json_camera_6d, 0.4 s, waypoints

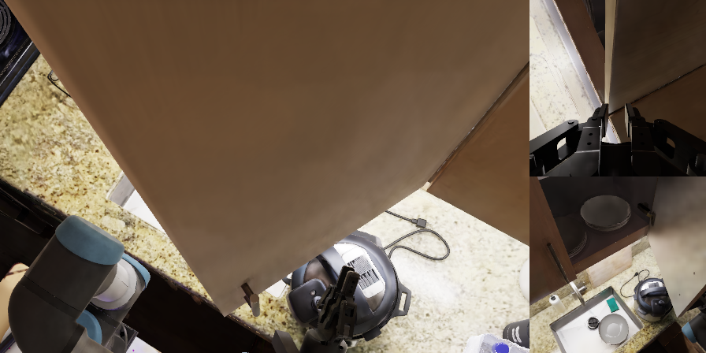R 141 175 1113, 31 -94 -12, 20 19 -96, 20. Camera 1825, 0 -30 -95
{"arm": {"position": [0.141, 0.175, 1.113], "rotation": [-0.930, -0.276, -0.244, 0.195, 0.192, -0.962], "gripper": 0.020}}

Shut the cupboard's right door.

{"arm": {"position": [0.132, 0.172, 1.099], "rotation": [-0.982, -0.112, -0.151, 0.122, 0.234, -0.965], "gripper": 0.000}}
